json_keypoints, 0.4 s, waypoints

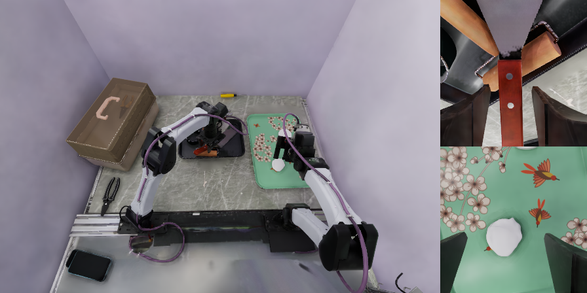R 280 -322 119, 73 -12 -68, -17 -99 0, 90. L 343 47 68, 5 -5 -100, -67 -74 0, 45. Camera -119 8 862, 50 -3 -86, -2 -100 2
{"right": {"points": [192.7, -307.0, 200.6, 289.2, -267.8, 119.5, 270.3, -376.1, 119.1]}, "left": {"points": [337.1, 52.8, 187.3, 321.3, 23.2, 67.6, 364.8, 71.5, 67.5]}}

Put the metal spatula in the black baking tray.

{"right": {"points": [192.6, -307.0, 200.6, 289.3, -267.2, 119.7, 270.2, -376.6, 119.2]}, "left": {"points": [288.4, 117.0, 266.4, 265.1, 64.5, 147.4, 339.2, 146.5, 148.0]}}
